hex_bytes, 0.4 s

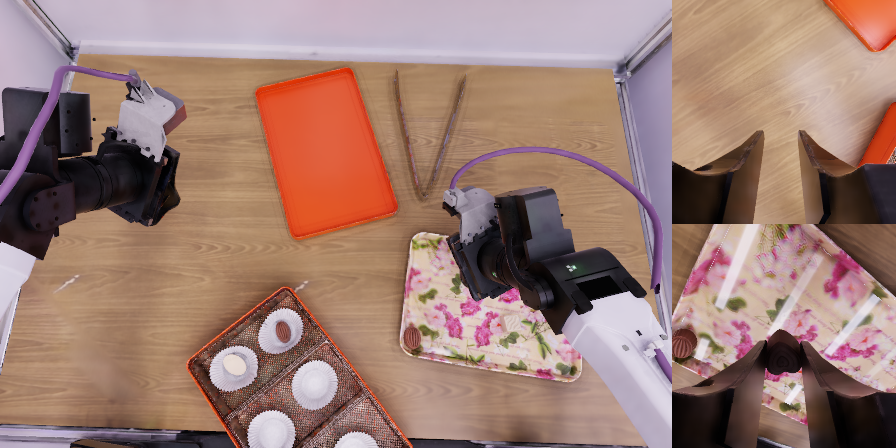R 216 664 125, -18 92 33, 88 1 47, 28. L -235 555 217, 29 82 49, 86 1 -51, 29. Camera 752, 0 96 29, 100 0 0

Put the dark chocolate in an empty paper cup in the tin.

82252974694780553EB9D800800800800800800AD3
